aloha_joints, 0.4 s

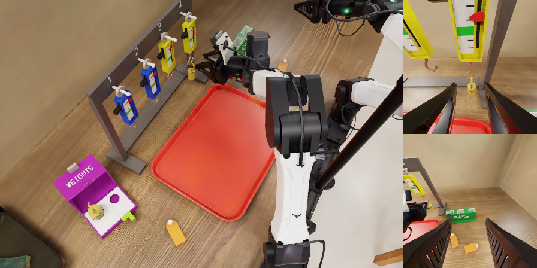R joints -49 40 38 -24 -39 -17, 244 -367 277, 93 -12 -34, -12 -99 1, 57. L joints -56 129 87 15 -55 -21, 432 -136 148, 96 4 -27, 3 -100 -2, 47. Camera 110 415 794, 26 -44 -86, -86 -51 0
[-0.972, 2.259, 1.510, 0.270, -0.953, -0.371, 0.51, -0.858, 0.698, 0.666, -0.424, -0.676, -0.305, 0.61]

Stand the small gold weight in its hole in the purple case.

[-0.918, 2.385, 1.614, 0.111, -0.866, -0.495, 0.51, -0.858, 0.698, 0.666, -0.424, -0.676, -0.305, 0.62]
